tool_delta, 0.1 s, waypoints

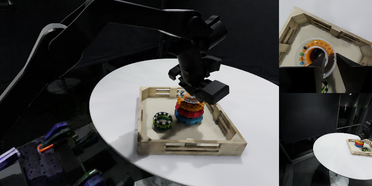R 184 267 406, 37 91 16, 42 -1 -91, 19. Camera 367, 0 52 85, 100 1 0

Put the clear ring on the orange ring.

R499501503499500500489
